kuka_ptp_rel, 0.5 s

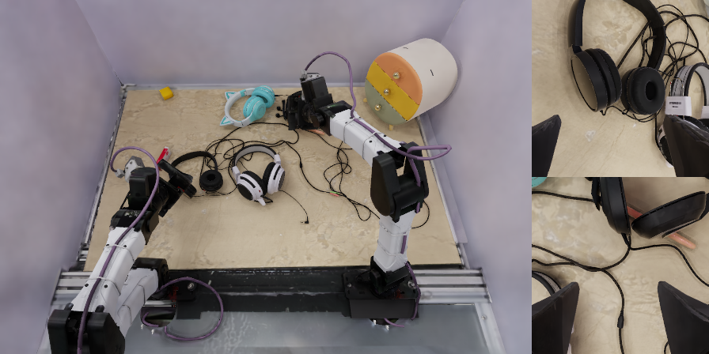R joints 24 113 91 -24 8 14, 483 -108 131, 68 15 -72, 13 -99 -8, 70. L joints -4 45 25 -19 -3 -52, 261 266 111, 77 -1 -64, 48 -65 59, 90. Camera -161 15 954, 48 0 -88, -1 -100 0

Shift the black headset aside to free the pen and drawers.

R: PTP_REL {A1 -0.45, A2 11.69, A3 15.96, A4 -3.96, A5 -0.33, A6 -3.41}
R: GRIP(65.5)
